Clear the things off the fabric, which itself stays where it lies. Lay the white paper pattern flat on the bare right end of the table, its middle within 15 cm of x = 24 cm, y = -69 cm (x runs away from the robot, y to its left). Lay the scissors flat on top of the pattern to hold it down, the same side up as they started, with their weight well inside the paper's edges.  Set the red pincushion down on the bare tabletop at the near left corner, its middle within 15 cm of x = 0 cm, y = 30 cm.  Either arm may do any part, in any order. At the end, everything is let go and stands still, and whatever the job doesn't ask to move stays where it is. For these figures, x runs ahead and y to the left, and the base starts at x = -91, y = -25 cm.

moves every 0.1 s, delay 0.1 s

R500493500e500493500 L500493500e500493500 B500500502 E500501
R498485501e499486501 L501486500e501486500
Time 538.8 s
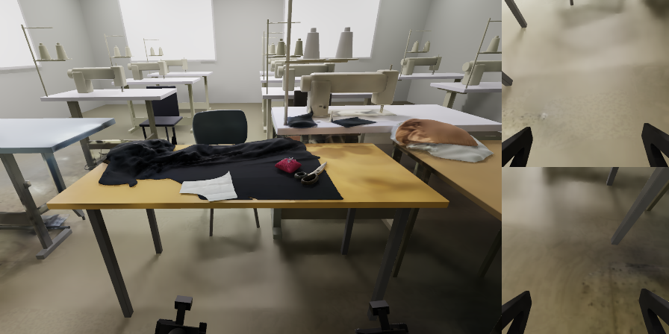C525 R587686365509561579599485500089e577655213 L448684368497560580599511495089e451655216 E500527

R498478501e499481501 L501480499e500481500
R498477501e499478501 L502479499e500478499
R498476501e499476501 L502478499e501476499
R498475501e499476501 L501478500e501476500
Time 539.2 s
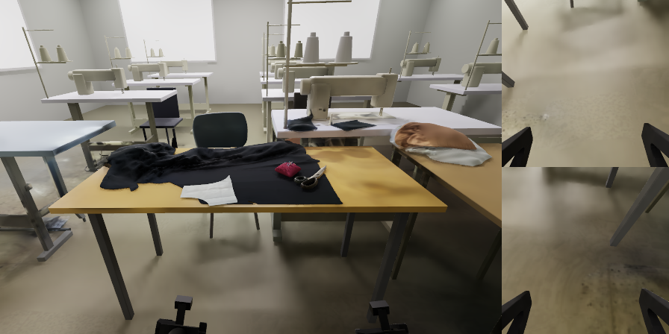C525 R587686365509561579599485500089e577656213 L448683368497560580599511495089e451656216 E500527

R498475502e499477501 L501478500e500477500
R498476502e499477501 L501478500e500477500
R498476501e499478501 L501479499e501477500
R497476501e498478500 L501479499e501478500
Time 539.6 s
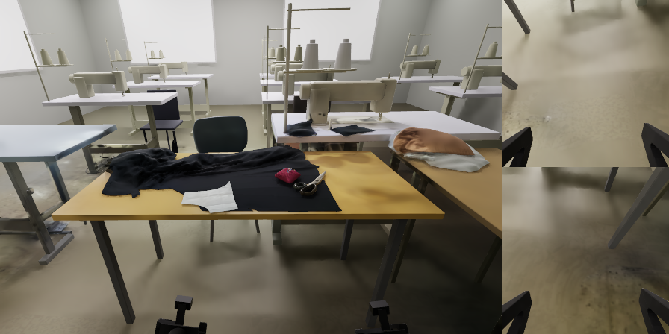C525 R587686365509561579599485500089e577656213 L448683368497560580599511495089e451656216 E500527

R498477501e498478501 L502479500e500477500
R498477501e499477501 L502478500e500477500
R498476501e499477501 L501478500e500477500
R498476501e499477501 L501478499e501477500
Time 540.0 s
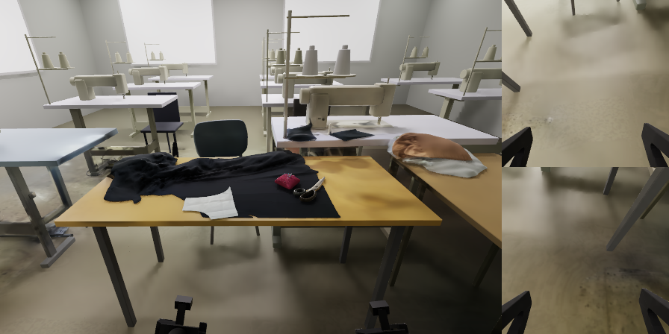C525 R587686365509561579599485500089e577656213 L448683368497560580599511495089e451656216 E500527

R498476501e499478501 L501478499e501478500
R498476501e499478501 L501478500e501478500
R498476501e499478501 L501479500e500477500
R498476501e499477501 L501479500e500477500
